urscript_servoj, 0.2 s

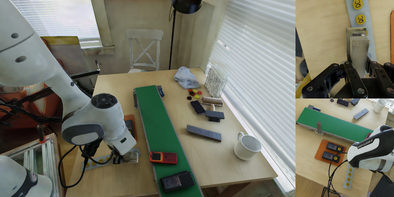R joints 12 6 -17 -164 7 170 21, 350 -43 63, 1 -1 -100, 53 85 0, 29. Camera 303 -359 679, 38 63 -68, 85 -53 -2
servoj([0.2120, 0.1128, -0.3012, -2.8599, 0.1204, 2.9693, 0.3695])
rq_move(172)

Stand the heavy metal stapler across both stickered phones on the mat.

servoj([0.2837, 0.1281, -0.2516, -2.8055, 0.1158, 2.9254, 0.4622])
rq_move(212)
